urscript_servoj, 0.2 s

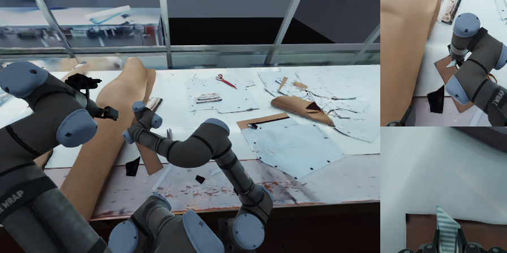R joints -41 -136 -64 -69 90 107, 605 252 61, 0 0 -100, -85 -53 0, 25. L joints -44 -59 -94 -98 70 41, 372 313 514, 46 -1 -89, 1 -100 2, 88. Camera -57 -1 961, 64 -4 -77, -6 -100 1
servoj([-0.7070, -2.3810, -1.1177, -1.2112, 1.5718, 1.8696]) # right
rq_move(182) # right
servoj([-0.7729, -1.0211, -1.6375, -1.7121, 1.2296, 0.7158]) # left
rq_move(0) # left

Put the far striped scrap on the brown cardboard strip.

servoj([-0.6745, -2.4561, -1.0764, -1.1793, 1.5716, 1.9041]) # right
rq_move(254) # right
